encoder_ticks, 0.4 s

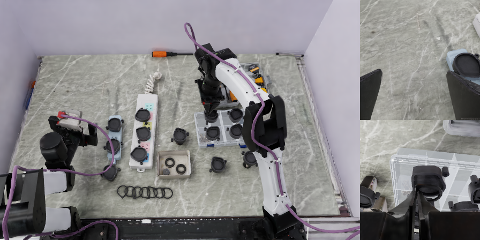R joints 22 133 121 -72 -2 13, 407 -122 90, 9 8 -99, 17 -98 -6, 3. L joints 7 78 10 58 15 9, 345 311 106, 98 -13 -17, -15 -98 -10, 88. Camera -160 -4 976, 51 -2 -86, -1 -100 1
2301,3558,3426,1229,2022,2198,3,2130,2940,2161,2704,2214,2152,88

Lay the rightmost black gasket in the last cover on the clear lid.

2301,3573,3430,1229,2024,2197,0,2130,2940,2161,2704,2214,2152,88
